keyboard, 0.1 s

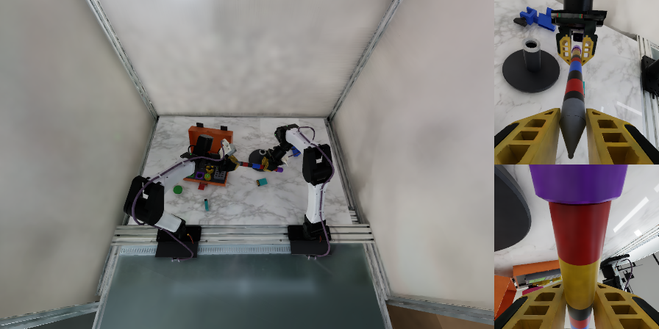R 110 869 482, -58 72 -38, 28 -27 -92, 21. L -30 791 461, 87 47 13, 30 -30 -91, 21. Camera 969, 2 87 50, 100 -2 0

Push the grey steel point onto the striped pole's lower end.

R> x21 L> x21
